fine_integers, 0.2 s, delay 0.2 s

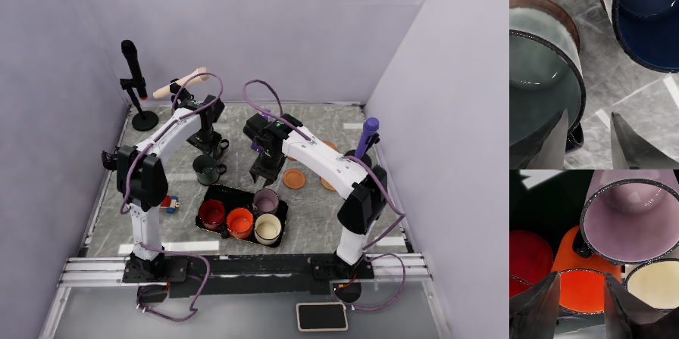R 245 -39 174, 12 4 -99, -48 -87 -9, 30. L 394 143 122, 22 19 -96, 85 -53 9, 30. Camera -124 7 858, 51 -3 -86, -2 -100 2
24507,-3880,17437,-29687,7726,-1673,3024,39445,14314,12250,-26618,-14992,-4384,2951

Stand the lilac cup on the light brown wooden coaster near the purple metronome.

24044,-2173,14601,-29503,10769,-141,2954,39309,14317,12140,-26567,-14954,-4348,3000
